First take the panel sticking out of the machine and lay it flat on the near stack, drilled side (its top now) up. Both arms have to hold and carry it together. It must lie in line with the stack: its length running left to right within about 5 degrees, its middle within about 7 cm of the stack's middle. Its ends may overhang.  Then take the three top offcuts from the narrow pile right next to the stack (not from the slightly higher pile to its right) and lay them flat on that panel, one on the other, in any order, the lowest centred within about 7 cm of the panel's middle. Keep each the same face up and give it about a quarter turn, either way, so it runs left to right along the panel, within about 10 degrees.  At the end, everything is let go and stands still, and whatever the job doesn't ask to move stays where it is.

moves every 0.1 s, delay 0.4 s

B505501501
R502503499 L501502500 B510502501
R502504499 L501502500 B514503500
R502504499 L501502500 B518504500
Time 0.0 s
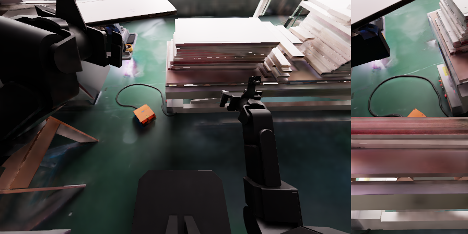C560 R560589332499532595600500501099e572605216 L449533328502532595595529488099e382549266

R502504499 B519505500
R501503500 B520505500
R501502500 B520505500
B520505500
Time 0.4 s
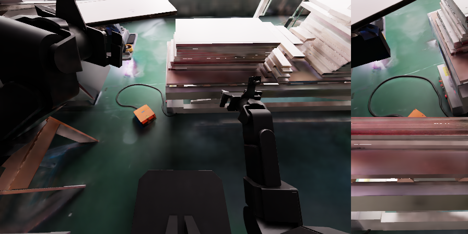C560 R560589333499532595600500501099e572605217 L449533329502532595595529488099e382549267

B520505500
B520505500
B520505500
B519505500
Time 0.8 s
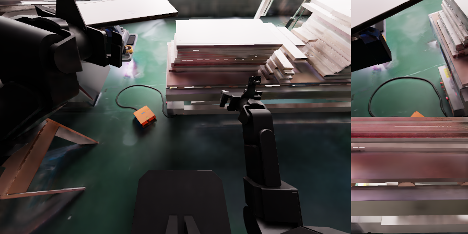C559 R563593338499532595600500501099e575608222 L453536334502532595595529488099e386553271

B519505500
B519505500
B519505500
B520505500
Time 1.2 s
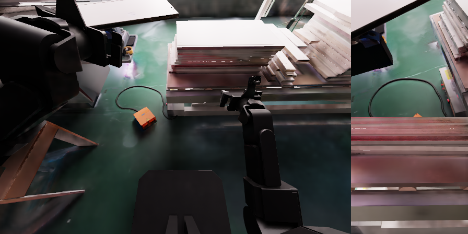C559 R567590339500532595600500500099e578605223 L457533336503532595595529487099e389550274

B520505500
B520505500
B520505500
B520505500
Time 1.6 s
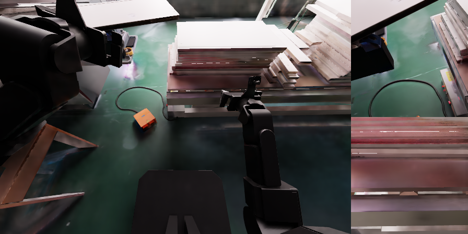C560 R563592338499532595600500501099e576608222 L453535333502532595595529488099e386552270

B520505500
B520505500
B519505500
B519505500
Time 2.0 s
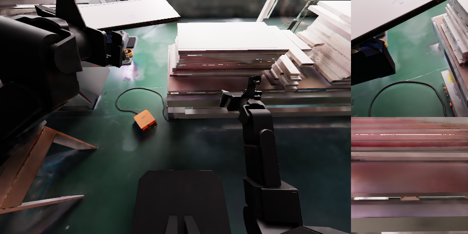C560 R563591339498532595600500502099e576607223 L453534334501532595595529489099e386551271

B519505500
B519505500
B520505500
B520505500
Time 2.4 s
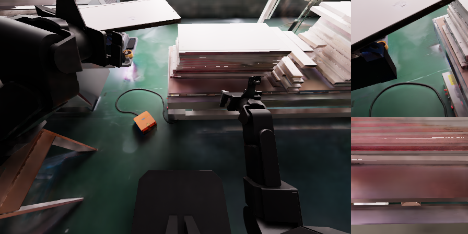C560 R563589342499532595600500501099e575605226 L453533338502532595595529488099e386549275

B520506500
B520506500
B520506500
B520505500
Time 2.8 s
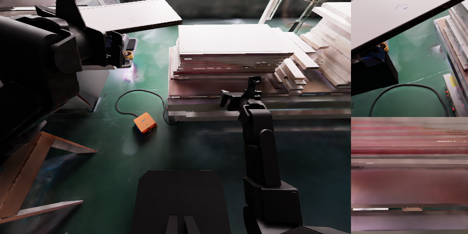C559 R567592336499532595600500501099e579608220 L456536331502532595595529488099e390552269

B520505500
B515504500
B510503500
B505502500
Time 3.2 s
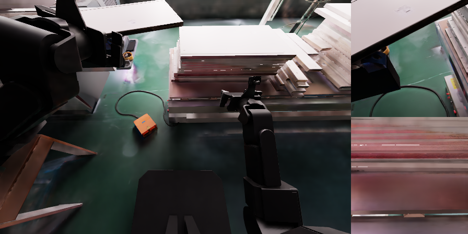C559 R559590342499532595600500501099e572606226 L449533337502532595595529488099e382550274

hold
hold
hold
R495495505502498496470 L485500499501500503471
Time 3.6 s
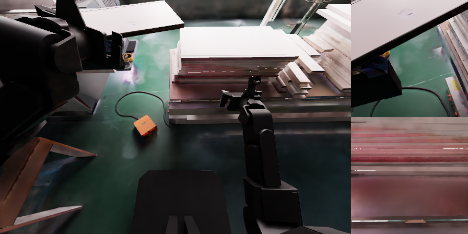C560 R562593339499532595600500501099e574609222 L451536334502532595595529488099e384553271

R491490511504496492470 L470500497501501506471
R492492510504496493483 L467502495500498506483
R494489513505496493500 L467499494501498506500
R493490514505495490500 L471499495502501506500
R490487517505494489500 L456502493501498509500
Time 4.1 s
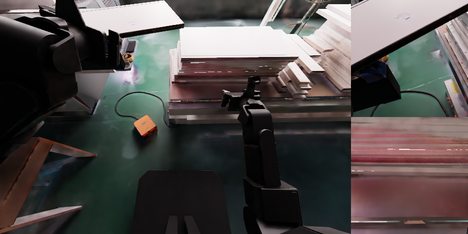C560 R560592339498531595600496503069e575608223 L448536335504532595594532486069e381550267

R495491512503497493500 L469501495500498506500
R494491511504497493500 L471501496500498506500
R492491513505495490500 L469501497500500506500
R490488516506494489500 L453503496500497509500
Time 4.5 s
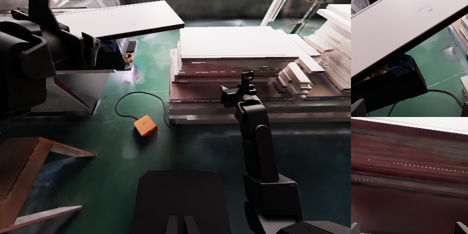C560 R557588343495525597599487508069e577608227 L438536333502529596591539487068e373542255

R497491512504497493500 L465500498500497507500
R494493511503497493500 L468503498499498506500
R491491513504496491500 L467501498501500506500
R490487516506495489500 L451503495499496511500
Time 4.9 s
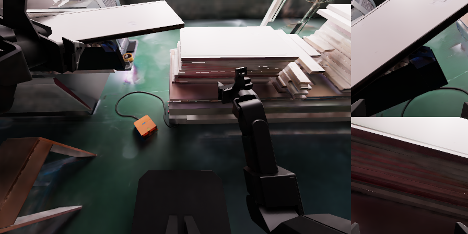C560 R553584347492520598596476513069e579607232 L427535332501527596588546486068e367531241

R496491512504497493500 L465501498499496507500
R495493511503496493500 L469504498499498506500
R493491513504495490500 L468505497500501506500
R492486516506495488500 L452507494498497510500
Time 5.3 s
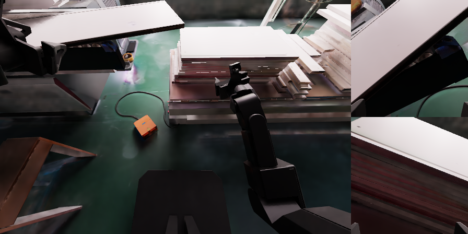C560 R550581351489515598592465516069e582605238 L416535331500525597584553487068e365515230

R496490512504497493500 L464505497498496507500
R494493511503497493500 L468508497498497506500
R492492513504496491500 L466507496499500506500
R491487516506495489500 L452506494498497509500
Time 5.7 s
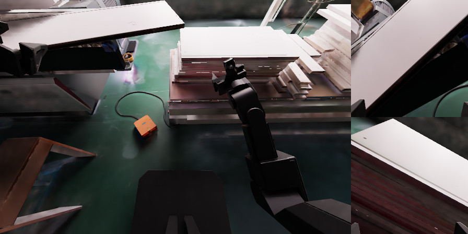C560 R546576356484510598586452519069e585603244 L402533330498521598577562488068e367498223

R497491512504497492500 L463503497499496507500
R496493512503497492500 L467503497500497506500
R492491514505495490500 L466503496500500507500
R491486516506495489500 L457501495500498509500
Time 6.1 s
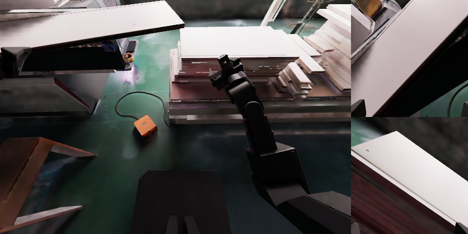C560 R543573359479507598581444521069e587601250 L394534329498521598573567487068e369490219

R492485519507495487500 L453498495501497511500
R488485520507493486500 L455500495501498511500
R493490516504496490500 L465501495500498508500
R494487517506496489500 L467500495501498509500
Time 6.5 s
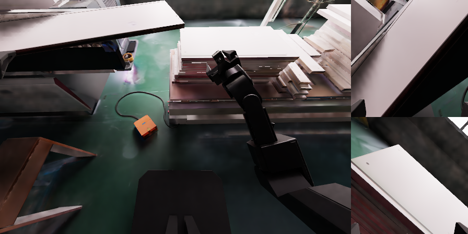C560 R539568364473503596571433521069e589597258 L380535328495520598567573489068e371485218

R489487519507494486500 L468500495501500511500
R488483524508493484500 L463502495501498512500
R489479524509493484500 L462501494501498513500
R488483524508494484500 L469503494500499512500
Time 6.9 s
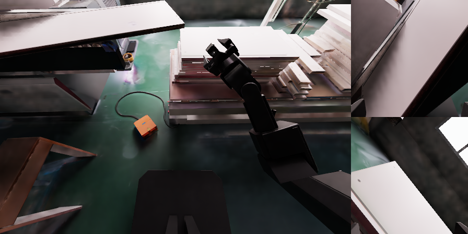C560 R534563369466499594560423521069e592591266 L370535327494517598559580490068e372483217

R488484524508494484500 L471503495500498512500
R487484524508493484500 L475503496501499512500
R490484524508494484500 L477505496501500511500
R491484525507494484500 L478507496500499511500
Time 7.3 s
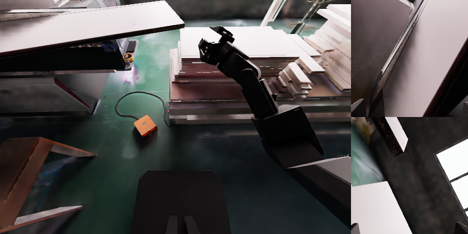C560 R527556377455496589541410516069e594583276 L360534326493512599546588493068e372483218

R491485523507494485500 L480507497500499511500
R497490518505498490500 L488510498499500506500
R498494515503499492500 L489511498499500506500
R495496512503497491500 L489509498500500507500
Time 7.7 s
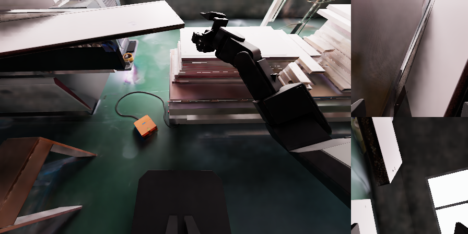C560 R520548385444496583519402508069e594572287 L351532325492507599531595496068e372483219

R495491512504497492500 L488510499500500506500
R499492508503499496500 L488510499500500507500
R500499504 L488510499500500507500
R500503502 L489510498499500506500
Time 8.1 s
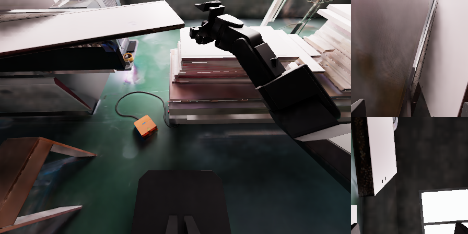C560 R516545390439499579505400502069e594563294 L347531324492504600519598498068e371484220

R500502502 L492510498499500503500
L493509499499500504500
L492510499499500505500
L490510499500500505500
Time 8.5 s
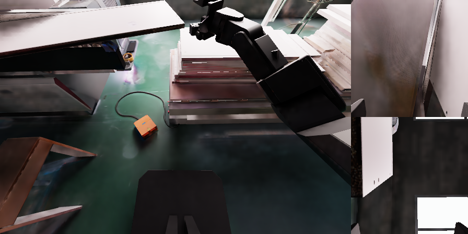C560 R516543392437500578500400500069e593559296 L343531324492501600509600500068e371486221

L491509499499500505500
R499498500 L495510499
R499498500 L498509499
R499498500 L499508499
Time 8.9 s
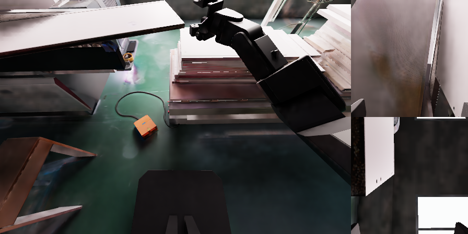C560 R516543393438500578499400500069e593559296 L340531324493498600502600502068e370487222

L499509499
L499508499
L499507500
L500505500
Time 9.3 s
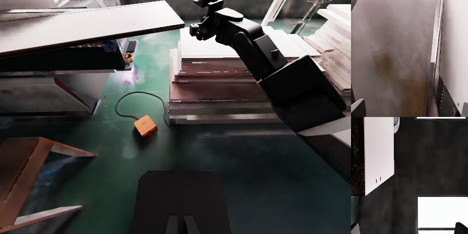C560 R516543393438500578499400500069e593559296 L339531324493498600500600502068e370488223

L500503500
hold
hold
hold
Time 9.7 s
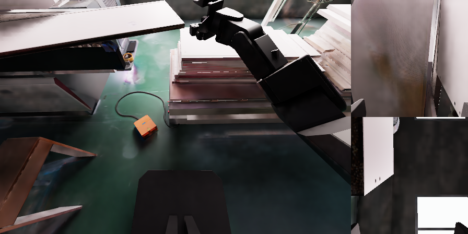C560 R516543393438500578499400500069e593559296 L339533324493499600500600500068e370488223

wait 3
R494511506
R487522513
R482534519
R483536521497501500500
R492526516497501500500
R494518517497501500500
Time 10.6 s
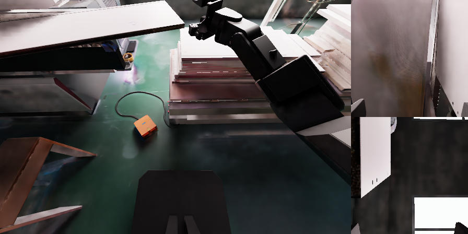C560 R514544395437498578500400497069e590560297 L339534324493500600500600500068e370488223

R493509520
R487508523
R486508520
R493509515
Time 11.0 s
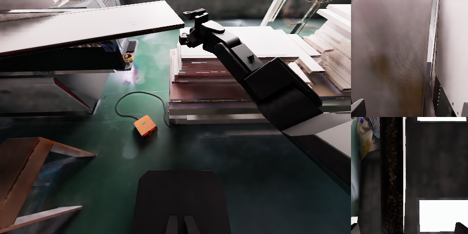C560 R507554400437499577500400499069e582560300 L339534324493500600500600500068e370488223

R498508513
R498507512
R496506511
R497504506
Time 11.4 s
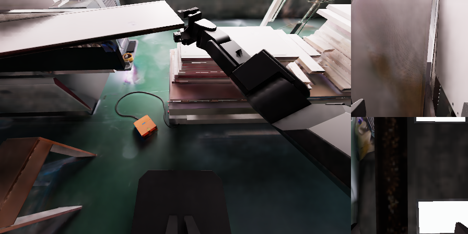C560 R502554407436499577501400499069e574557305 L339534324493500600500600500068e370488223

R499505506
R500504506
R498504507
R497502506
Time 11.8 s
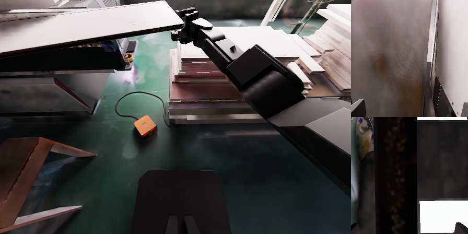C560 R499555411437499578500400499069e569554307 L339534324493500600500600500068e370488223

R499503504
R502504502
R503504501500501500460
R503504501500501500460
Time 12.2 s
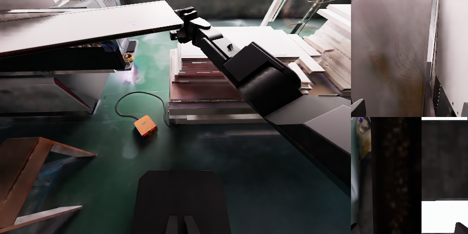C560 R498555413437499578500400499069e567552308 L339534324493500600500600500068e370488223

R503505500499500500460
R502504500499500500464
R502501500500500500480
R502500500500500500483
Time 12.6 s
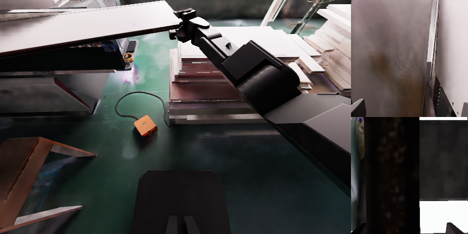C560 R498555414437499578500400499046e565551309 L339534324493500600500600500068e370488223

R502500500500501500483
R502501500500501500483
R502500500
R501497500
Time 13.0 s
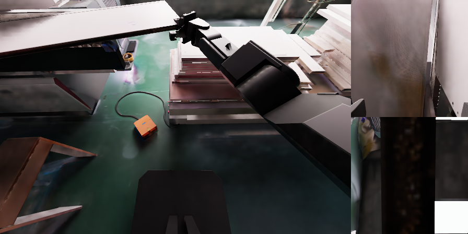C560 R498556414437501578499400500018e565551309 L339534324493500600500600500068e370488223

R500496500
R500498500
R500498500
R500498500
R500498500
R500498500
R500497500
R500498500
R500497500
R500498500
R500498500
R500498500
hold
R506498497
R511498494
R519499491501501501490
R525500491501503501490
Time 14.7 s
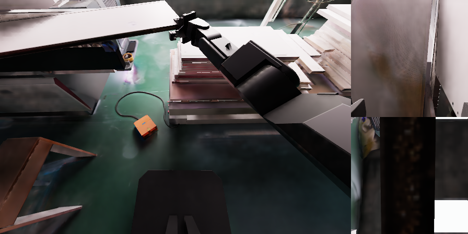C560 R498556414438501578499400501018e566551308 L339534324493500600500600500068e370488223

R530500491501503501490
R535500492501504500490
R539501494500505500490
R541501495500505500490
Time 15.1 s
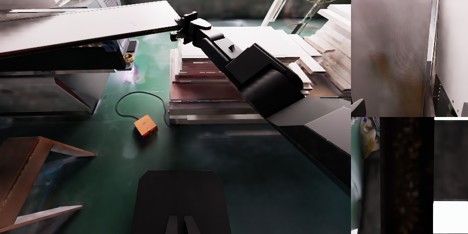C560 R499556411438502578499400501018e570554307 L339534324493500600500600500068e370488223

R542501495500505501490
R543501495501506501490
R541501496501506500490
R538501497500505500490
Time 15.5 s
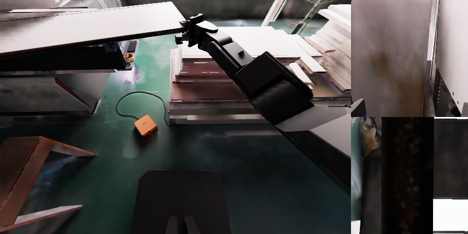C560 R506556405438502579498400501018e579559302 L339534324493500600500600500068e370488223

R534501499500505500490
R528501502500505501490
R526501503500505501490
R526501503500504501490
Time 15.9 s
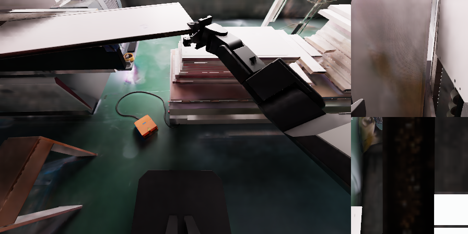C560 R513556401440501580499400500018e585561299 L339534324493500600500600500068e370488223

R528501502500504500490
R530502503500505500490
R529501502500505500490
R529501503500505501490
